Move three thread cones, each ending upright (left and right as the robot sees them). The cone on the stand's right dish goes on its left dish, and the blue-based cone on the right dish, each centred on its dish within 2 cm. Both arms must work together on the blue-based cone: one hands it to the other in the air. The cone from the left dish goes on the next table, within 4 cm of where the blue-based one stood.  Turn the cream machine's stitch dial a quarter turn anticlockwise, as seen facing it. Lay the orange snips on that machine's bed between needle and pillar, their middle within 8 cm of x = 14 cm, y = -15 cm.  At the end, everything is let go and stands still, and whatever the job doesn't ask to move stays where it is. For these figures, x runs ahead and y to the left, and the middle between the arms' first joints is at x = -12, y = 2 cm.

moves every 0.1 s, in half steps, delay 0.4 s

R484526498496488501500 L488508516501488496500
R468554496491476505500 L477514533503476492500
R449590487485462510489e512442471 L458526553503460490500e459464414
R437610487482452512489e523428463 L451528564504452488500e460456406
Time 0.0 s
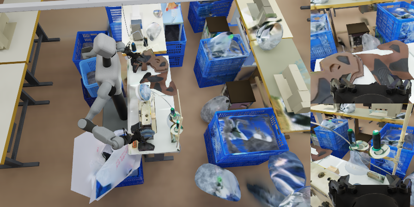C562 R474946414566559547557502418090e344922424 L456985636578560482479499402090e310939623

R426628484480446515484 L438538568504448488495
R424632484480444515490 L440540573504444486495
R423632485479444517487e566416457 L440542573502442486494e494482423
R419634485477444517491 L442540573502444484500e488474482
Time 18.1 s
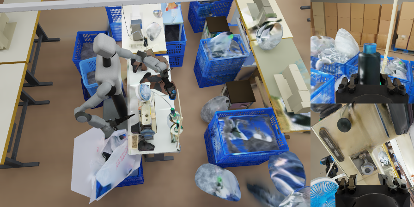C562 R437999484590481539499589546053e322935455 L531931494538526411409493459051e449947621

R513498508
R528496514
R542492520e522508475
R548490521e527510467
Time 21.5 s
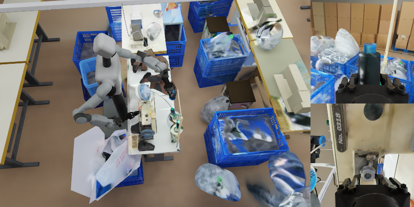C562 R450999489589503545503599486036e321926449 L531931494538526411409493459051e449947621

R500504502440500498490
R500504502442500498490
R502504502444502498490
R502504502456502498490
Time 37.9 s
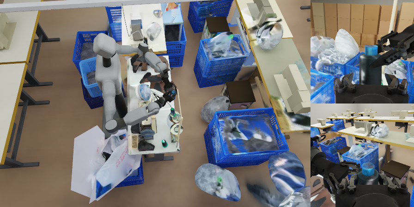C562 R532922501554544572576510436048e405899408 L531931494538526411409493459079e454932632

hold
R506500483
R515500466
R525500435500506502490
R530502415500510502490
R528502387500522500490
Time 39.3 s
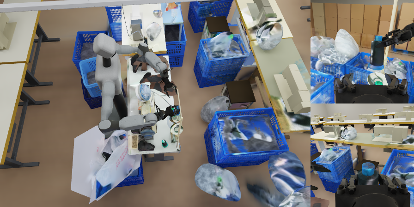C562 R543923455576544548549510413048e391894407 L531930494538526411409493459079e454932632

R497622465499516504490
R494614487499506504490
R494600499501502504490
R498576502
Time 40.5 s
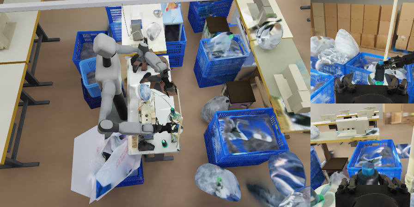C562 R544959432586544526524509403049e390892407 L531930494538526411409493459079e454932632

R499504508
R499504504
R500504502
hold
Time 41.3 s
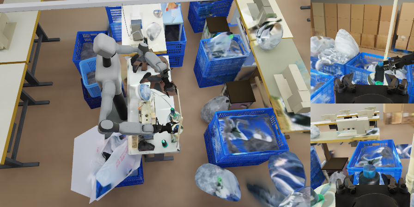C562 R544959433586544526525509404069e390892407 L531930494538526411409493459079e454932632

R432466483
R426468506496496499500
R427472530492492497500
R429480573491486495500
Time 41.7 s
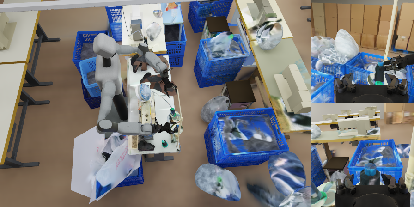C562 R539957432585544527525509404069e385890407 L531930494538526411409493459079e454932632

R432490600486484496500
R438494613486482496494
R442492615489482494494
R453496592490486497494
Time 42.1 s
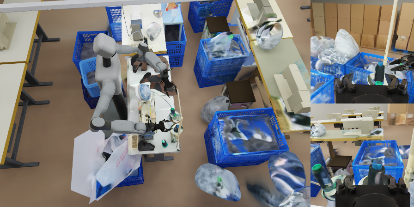C562 R525952439585544530531504405069e374883409 L531930494538526411409493459079e454932632

R461496575492488497500
R479496537496494499500e488504502
R492498513e492508501
R501494496
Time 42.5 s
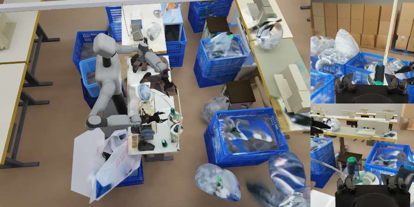C562 R514951461582544536542495410064e369880410 L531930494538526411409493459079e454932632

R501496496
hold
hold
R516506504498500498500
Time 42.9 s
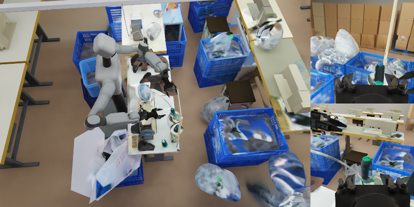C562 R512951466581545538545494411063e368880411 L531930494538526411409493459079e454932632

R529514512
R549524527498498498500
R560532532
R562534537
R560534536500496500500
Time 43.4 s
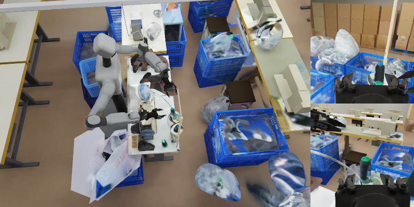C562 R514952466582545537544492411063e371882410 L531930494538526411409493459079e454932632

R550528531
R541522526
R528514518
R520510515
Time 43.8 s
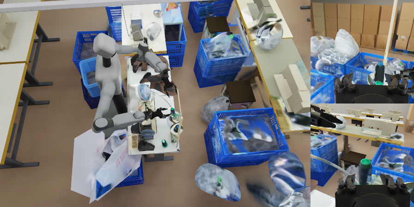C562 R526958471582544537545491411063e383889407 L531930494538526411409493459079e454932632

R511506508500500500460
R505504505500500500460
R504502503500500500460
R502502500500500500463
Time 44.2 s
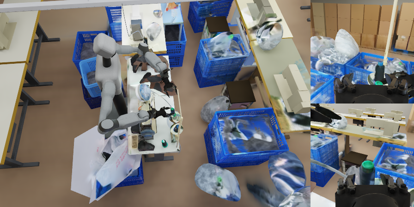C562 R532961475581544538546491412063e391893407 L531930494538526411409493459079e454932632

R502488500500500500462
R502472500500500500462
R507444505500494500490
R513420508500486498490
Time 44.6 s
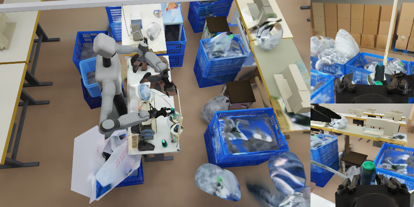C562 R532961475581544538546491412038e392893407 L531930494538526411409493459079e454932632

R523400507501478496490
R530396504501474496490
R536392503501472494490
R535396511501472494490
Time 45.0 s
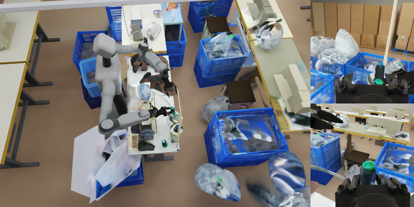C562 R532954477578546542551492414038e391893407 L531930494538526411409493459079e454932632

R531414508501476494490
R527428510503480496490
R517460506502490498490
R512476504
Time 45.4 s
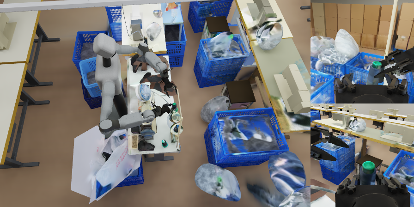C562 R536937479568546557567492427038e394895407 L531930494538526411409493459079e454932632

R503492505
R502494502
R502494502
R502494502
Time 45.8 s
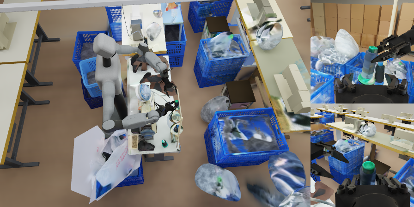C562 R539929480563545563573491432038e399897407 L531930494538526411409493459079e454932632

R502494502
R502496502
hold
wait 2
L503504492506504489500
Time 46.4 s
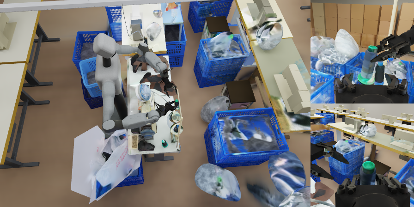C562 R539928480563545563573491433038e399897407 L531930494538526411409493459079e455931632

L506508483509506479500
L513514461511508475492
L517520448511508477492e529464464
L525522439508504485494e531468452
L531524438505502493500
L526520443
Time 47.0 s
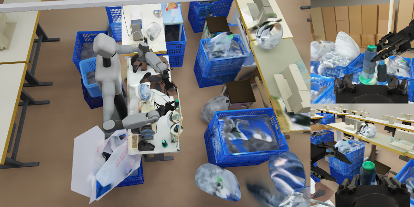C562 R539928481563545563573491433038e399897407 L533932491539525411408506462078e457929630

L524518455
L520512470
L511508477
L506504489502500500460
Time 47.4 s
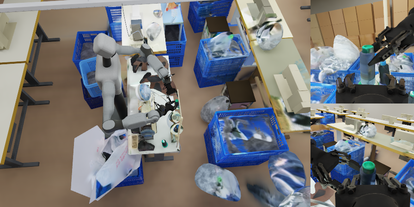C562 R539928481563545563573491433038e399897407 L537935478538525411407514465072e461925621

L501502494500500500460
L498500498500500500460
L498500498500500500460e504490503
R498500500500500500530 L498500498500500500461e504486503
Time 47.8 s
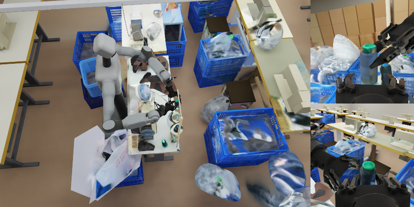C562 R539928481563545563573491433038e399897407 L540937474538526411408514464062e463924615

R498498500500500500530 L498502500502500498461
R498500500500500500527 L498502500500500500461
R498504498500500500510
R498504498 L500496500
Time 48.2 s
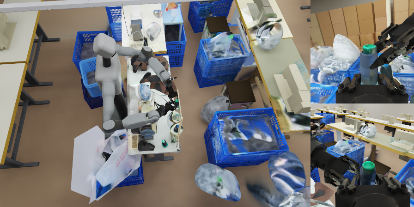C562 R539928480563545563573491433039e399897407 L541937473539526411408514464040e463924614

R498504498
R498504500
hold
hold
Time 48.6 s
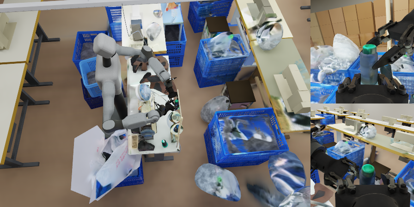C562 R540927481564544563573490433066e399897407 L540937473538526411408514464040e463923615

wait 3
R488492486
R473484474
R457478448498502500500 L492504527496498497490
R446474434500504500500 L486508557495494495490
R442490409500508502500 L479518594491490495490
R439512397499510504500 L467514611487490494490
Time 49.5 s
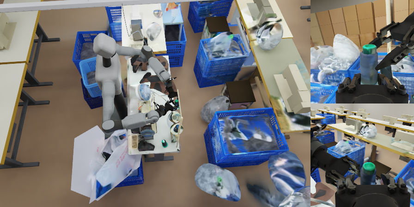C562 R537927479563545564574491433066e395896407 L540937473538526411408514464040e462924617

R437538382499512506500 L461518624485488494490
R437554372499514508500 L459518626485488492490
R435560368499514510500 L459526624487486494490e400556595
R433560368501514510500 L463530624489482494490e392556584
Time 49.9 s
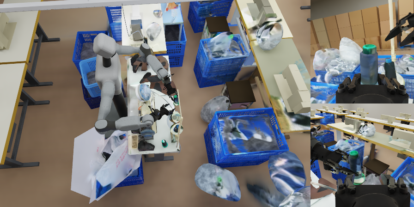C562 R525925464564545562572492431066e382892407 L538939491546519413411515457040e455929631

R437564372499514510500 L461542622490476497490
R440570379499514508500e464496509 L463552620494472497490
R449588400495510505500e481504505 L462562614498470500490
R459600416494508503500 L464566612500468502490
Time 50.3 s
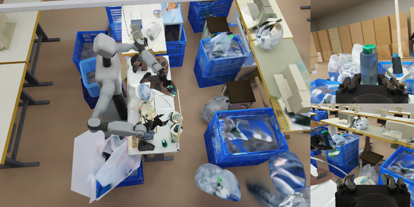C562 R513936441566549557567497426066e370887409 L532944518556508418418516445040e437937652

R468620437492504503500 L464566612500466502490e400520537
R475636448490502503500 L462568614500466502490e399520531
R477648463490500503500 L458564615498466502490
R477648465490500503500 L454560617500464502490
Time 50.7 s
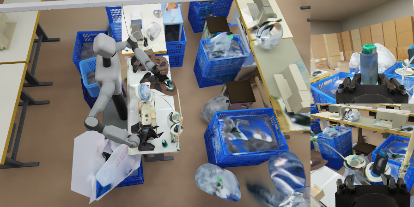C562 R502952421568553552562497422066e366886410 L526955544574505433433516427040e417941665

R477646465491500505500 L444554613501464504490
R479642465491498505500 L436548610501464506490
R483618474492498503500 L432544612499462506490e421488517
R486596482492498503500 L431544610499462506490e424492512
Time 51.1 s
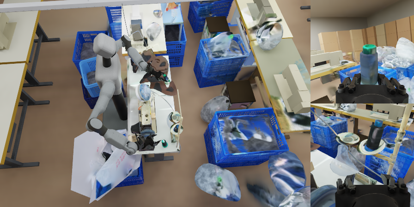C562 R498979411569556546561490421066e373888409 L519968569589505455454515412040e399942671

R495552493 L430546612499462506490
R498522500 L434542614501462504490
R504500501 L434542610501464504490
L437542606501464504490
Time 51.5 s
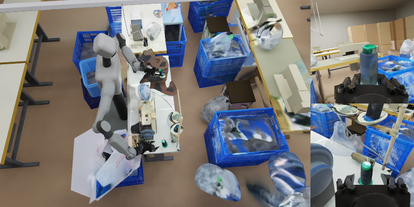C562 R494999405569559543561486422066e384891407 L506977593598509481480514403040e386938676

L448534586501472504490e462494501
Re492508499 L461528567501478504490e466498497
Re492508499 L478514539502488502490
R506496501 L492506511
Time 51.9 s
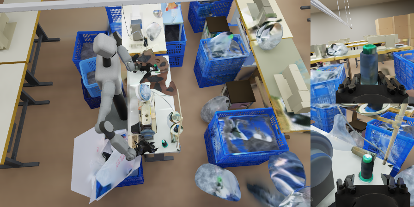C562 R493999404568560543561487422066e387892407 L493985617599511509507514401040e377935678

hold
hold
hold
hold
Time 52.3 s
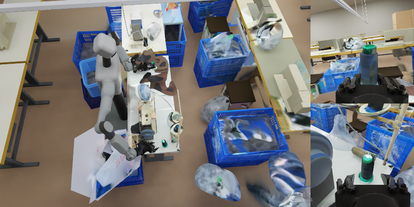C562 R494999405568560543562486422066e387893407 L488988626598513518516515402039e373934678

hold
hold
R513510506 L482504526500492500490
R526520514 L465506552498484502490
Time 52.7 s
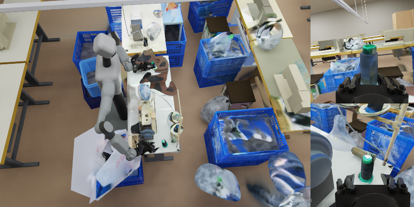C562 R494999405568560543562486422066e387893407 L488988626598512518516515402039e373934678

R546534531 L440508585497474504490
R557542540 L425506603497468504490
R557548544 L416510614497466504490e460460511
R555546544502498500500 L414510613497466504490e457462506
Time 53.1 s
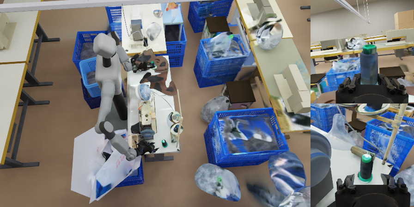C562 R496999405568560542561486422066e390894407 L485989631596513523521515403039e371932679

R543542538 L411510621499462504490
R536536533 L413508619499464504490
R523526523 L413510617499464504490
R518518519 L413510619499464504490
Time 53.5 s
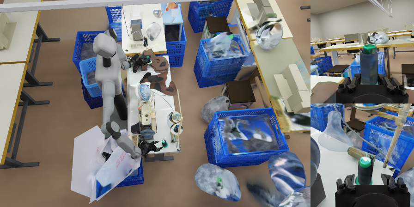C562 R507999410569559542560486421066e400898407 L468990654588515545544513411039e366924681

R509510511500498500460 L411514623497462504490
R503506508500498500460 L413516623497462506490
R501504504502500500460 L415528620495460505490
R499502504502500500460 L422534616495460505490e452500481
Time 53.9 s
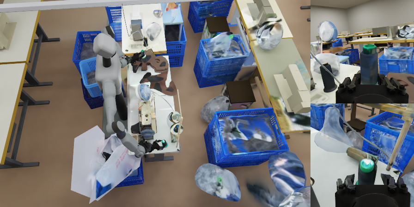C562 R512999415568559543561486422066e408901409 L450992678573518566565514425039e359916682

R499488506500500502460 L435540604497466504490e436526467
R499472506500500502460 L439548595498470502490
R502458502 L456544573498478502490
R506450497 L475534553500484502490e455546462
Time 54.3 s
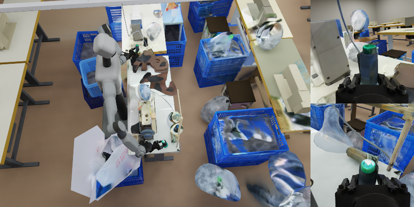C562 R513999415568559543561487422043e408901409 L434998701551524583582514445039e351913680

R506466497 L488518527500492500490e456540464
R506480497 L490508513
R504492501 L501498504
R504492501
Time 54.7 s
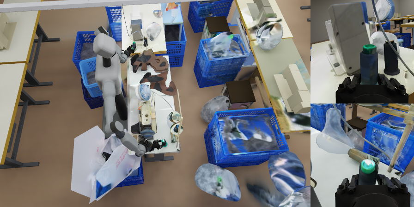C562 R512999416567561543562487422043e405899408 L425999716537526589590515458039e344918675

R504494501
R504494501
R504496501
R502496500
